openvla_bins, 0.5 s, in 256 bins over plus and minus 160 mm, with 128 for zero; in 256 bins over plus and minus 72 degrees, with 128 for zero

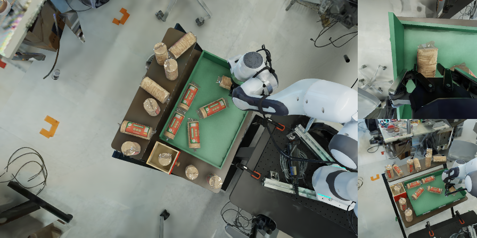R 273 -162 1218, 2 15 99, -36 92 -13, 71. Camera 1225, 0 -12 -99

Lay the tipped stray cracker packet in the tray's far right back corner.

128 128 127 128 128 128 90
